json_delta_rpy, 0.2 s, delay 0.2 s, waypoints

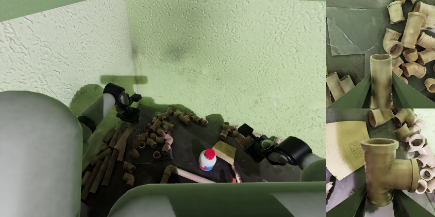R 395 -321 96, 48 -1 -88, 50 -82 28, 34. L 550 203 114, 21 -24 -95, -43 -89 13, 25. Base. Camera 65 58 694, 70 0 -71, -1 -100 -1

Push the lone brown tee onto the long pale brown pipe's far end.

{"right": {"position": {"x": 30.2, "y": 52.7, "z": 5.5}, "rotation": {"roll": -5.4, "pitch": -4.1, "yaw": 10.1}, "grip": 0.00}, "left": {"position": {"x": -2.1, "y": -16.2, "z": 1.3}, "rotation": {"roll": -2.4, "pitch": 1.0, "yaw": -8.7}, "grip": 0.00}}
